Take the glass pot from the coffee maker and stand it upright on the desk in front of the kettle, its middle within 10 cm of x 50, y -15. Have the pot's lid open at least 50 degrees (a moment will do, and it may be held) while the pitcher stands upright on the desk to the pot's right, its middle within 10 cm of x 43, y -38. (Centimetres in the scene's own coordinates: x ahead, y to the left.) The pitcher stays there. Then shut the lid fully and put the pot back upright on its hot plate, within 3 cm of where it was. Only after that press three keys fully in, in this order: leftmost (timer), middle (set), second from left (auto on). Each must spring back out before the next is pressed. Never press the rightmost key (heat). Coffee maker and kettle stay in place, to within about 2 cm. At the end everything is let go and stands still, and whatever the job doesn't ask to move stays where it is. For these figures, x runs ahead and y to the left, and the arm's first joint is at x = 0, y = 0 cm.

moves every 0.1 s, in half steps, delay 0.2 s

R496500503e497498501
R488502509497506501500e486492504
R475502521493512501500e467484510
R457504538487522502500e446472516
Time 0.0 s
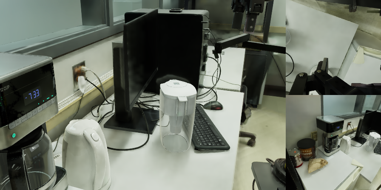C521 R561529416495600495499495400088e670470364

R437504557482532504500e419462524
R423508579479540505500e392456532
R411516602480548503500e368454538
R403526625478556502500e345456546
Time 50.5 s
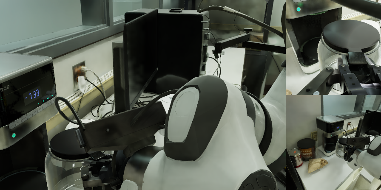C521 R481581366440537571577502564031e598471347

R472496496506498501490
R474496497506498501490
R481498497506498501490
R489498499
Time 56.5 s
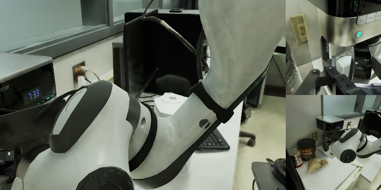C521 R444580366438535571575500566063e578487340

R578430495491490488500
R576418507485484485500
R574416510484480484500
R563434514485482485460
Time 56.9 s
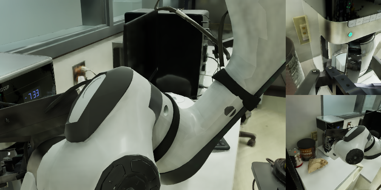C521 R451573363437538568573500568063e585480343

R554454513491486488460
R544478508495490493460
R535494503498494495460
R527500501500496496460
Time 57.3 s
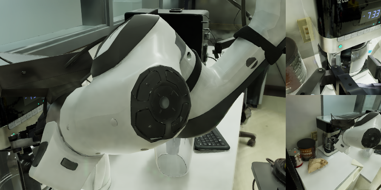C521 R455564364435546561569502572040e593473350

R522500501502496496470
R518496501502496496479
R518496501501496498490
R516494500
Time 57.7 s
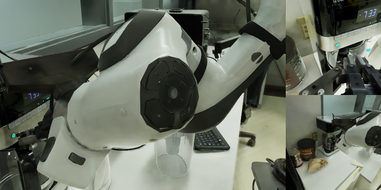C521 R457564364436547561569501573000e595471351

R513494500
R508494502
R503496504
hold
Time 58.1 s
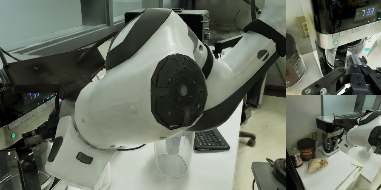C521 R459564364435547560568500574000e596470352

hold
R496502500
R496502498
R496502498
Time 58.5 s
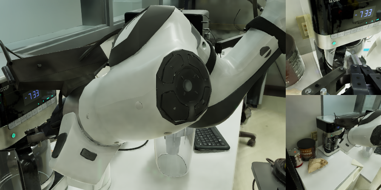C521 R459563364435547559568500574000e596470353

R496502500
R496502500
R496502500
R496502500
R484506505
R471508507
R458510511
R449510511
R443508512
R441506511
R453504507
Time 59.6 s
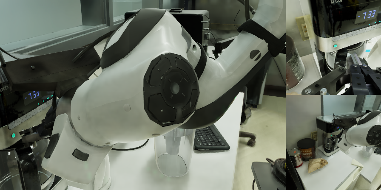C521 R455565366435547560568501573000e594472352

R456504506
R461504504
R467502502
R469502503
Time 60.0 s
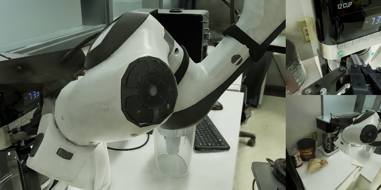C521 R449565368434546560567501574000e590474351

R471502503
R477504501
R477504501
R477504501
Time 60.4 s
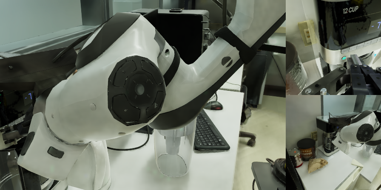C521 R447565369434546560567501574000e588475350

R476504503
R473504504
R478504502
R482504499
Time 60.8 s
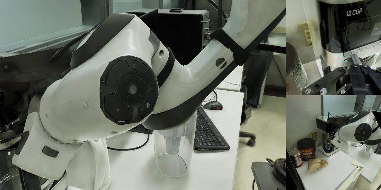C521 R445565369434546560567501574000e587476350

R486502497
R488502498
R488502498
R488502498
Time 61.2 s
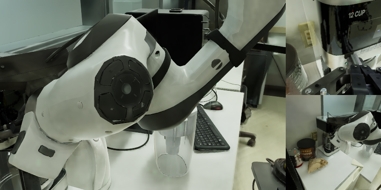C521 R444565370434546560568500574000e586477350

R489502499
R489500499
R489500499
R489500499
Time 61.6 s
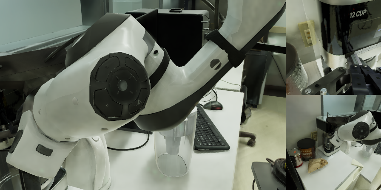C521 R444565369435547560568500573000e586477350

R489500499
R489500499
R491500500
R491500500
R491500500
R491500500
R507500495
R525500488
R545500497
R564500507
R575498538
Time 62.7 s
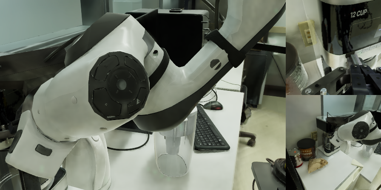C521 R445566369435547560568500574000e587476350

R581494564
R579490572
R575490568
R548492546
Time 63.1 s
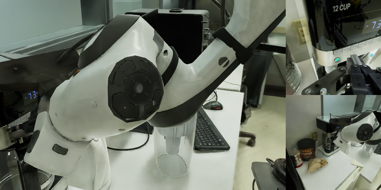C521 R450566376435546561568498573000e589475352

R522494526
R513496509
R501496503
R494496503
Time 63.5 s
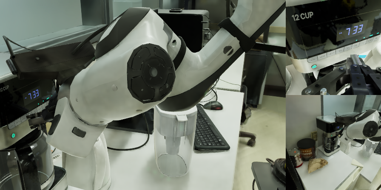C521 R453566383436547560568499573000e591473355

R492496502
R490498506
R488500505
R494502503
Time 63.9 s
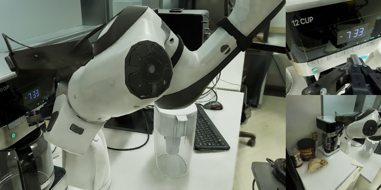C521 R451565383435547560568500573000e590473355

R494502503
R494502503
R492502502
R491502504
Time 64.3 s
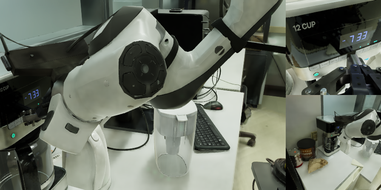C521 R449565384435547560568500574000e589474355

R491502504
R491502504
R491502504
R491502504
R491502504
R491502504
R491502504
R491502504
R491502504
R491502504
R491502504
R491502504
R491502504
R507502499
R524502493
R535502469
R547502443
R543500421
R539496416
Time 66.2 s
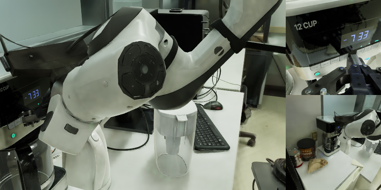C521 R449566381434547559567500574000e589474354

R535492439499506502500
R519490474502506501500
R504490502502506501500
R501490514502506501500
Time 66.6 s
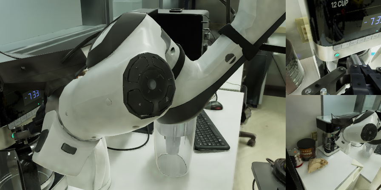C521 R450566369434548558566501575000e590474352

R493492517502506501500
R490496515
R492500511
R491500509
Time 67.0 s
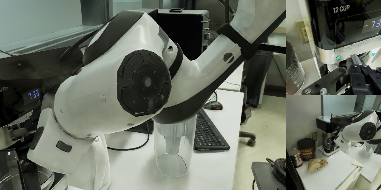C521 R449565371434547559567501574000e589475351

R490502506
R495502504
R496502503
R496502503
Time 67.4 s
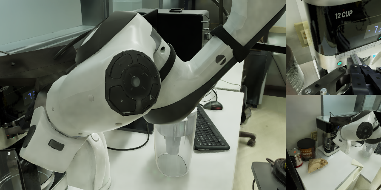C521 R446565373435546560568500574000e587476351

R494502503
R491502504
R491502504
R491502504
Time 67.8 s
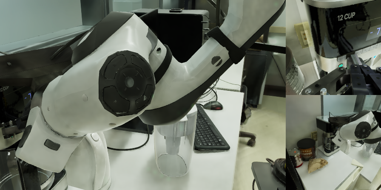C521 R445565373435547560568500574000e587476351

R491502504
R491502504
R491502504
R491502504
R491502504
R491502504
R491502504
R491502504
R491502504
R491502504
R491502504
R516498495
R542496489
R569468478500500500540
R595436472500500500540
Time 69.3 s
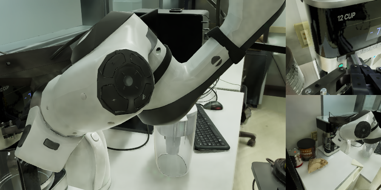C521 R445565373435547560568500573000e588475351

R608410472500502500540
R617398477502502501540
R611414485501502498540
R601434489501502498540
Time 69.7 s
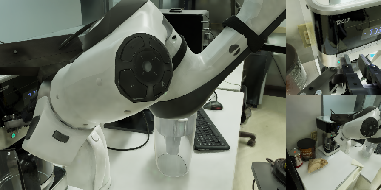C521 R453554368434546559567501574035e596471354

R582464496500504496540
R565484501500504496538
R553498504502504496529
R544502503502504496520
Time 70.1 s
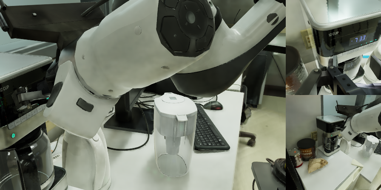C521 R459547366433547558566502575073e604466358

R539502503504504497510
R538498502
R534496500
R525496500
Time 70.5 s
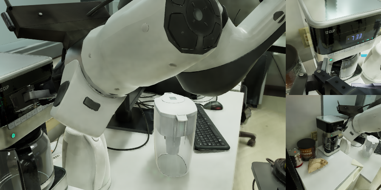C521 R461548367434547559567500574088e605466358

R515496501
R505498503
hold
R493500501
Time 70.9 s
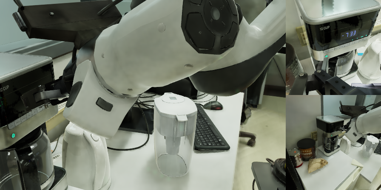C521 R465547367435547560568500573087e608465360

R493500501
R493500501
R493500501
R493500501
R493500501
R493500501
R493500501
R493500501
R493500501
R493500501
R493500501
R495500502
hold
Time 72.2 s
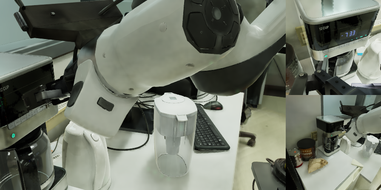C521 R465548367435547560568500574087e608465360

hold
hold
hold
hold
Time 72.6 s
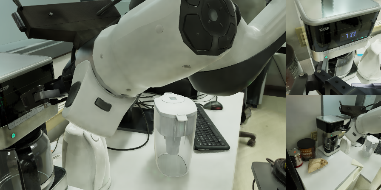C521 R464547367435547560568499573087e607465359

done
